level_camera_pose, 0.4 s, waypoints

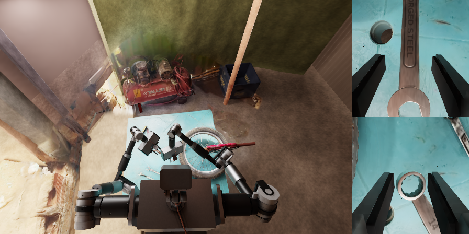R -21 1330 490, 1 98 -22, -87 -10 -49, 24. L -127 1308 553, 45 89 -10, -53 17 -83, 36. Camera 1438, 0 84 55, 100 0 0
R495833373501598478413490451024 L468827388545589490447517417036

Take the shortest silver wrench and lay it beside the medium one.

R495833373501598478413490451000 L469828388545589490447517417029
